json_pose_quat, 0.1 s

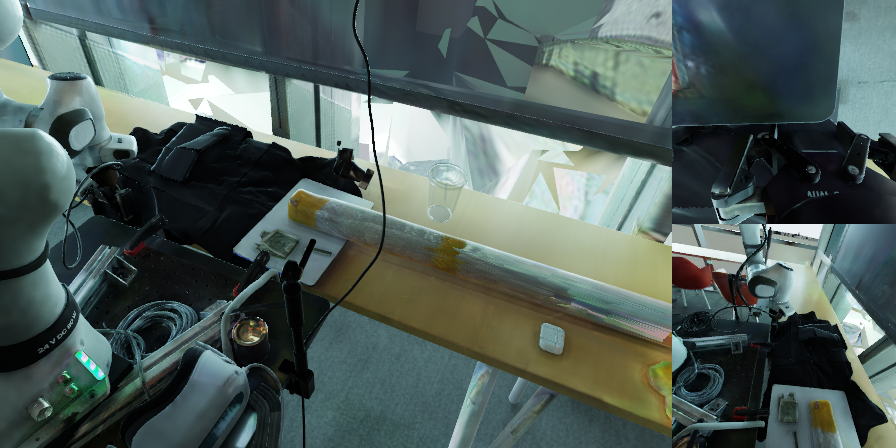R 338 293 8, -8 0 -100, -2 100 0, 84. Camera -152 -544 745, 66 34 -67, 47 -89 0
{"arm": {"position": [0.338, 0.293, 0.008], "rotation": [0.040, 0.011, -0.999, 0.000], "gripper": 0.084}}

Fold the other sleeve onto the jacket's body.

{"arm": {"position": [0.340, 0.296, -0.017], "rotation": [0.041, 0.010, -0.999, 0.004]}}
